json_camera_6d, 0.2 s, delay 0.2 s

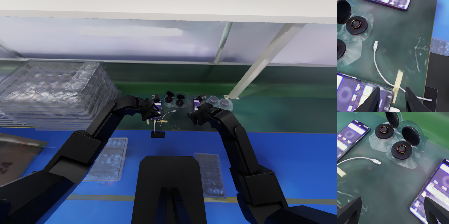R 142 -2 521, -41 -19 89, 83 -48 28, 74. L -56 5 528, 67 21 71, 24 84 -48, 30. Base. Camera 569, 1 -49 -87
{"right": {"position": [0.142, -0.002, 0.521], "rotation": [-0.372, -0.856, -0.359, 0.830, -0.480, 0.283], "gripper": 0.074}, "left": {"position": [-0.056, 0.005, 0.528], "rotation": [0.700, -0.496, -0.514, 0.244, 0.842, -0.480], "gripper": 0.030}, "base": [0.000, 0.000, 0.000]}

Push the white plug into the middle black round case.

{"right": {"position": [0.143, -0.002, 0.521], "rotation": [-0.372, -0.856, -0.359, 0.831, -0.480, 0.283], "gripper": 0.074}, "left": {"position": [-0.056, 0.005, 0.528], "rotation": [0.700, -0.496, -0.514, 0.244, 0.842, -0.481], "gripper": 0.030}, "base": [0.019, -0.004, 0.000]}
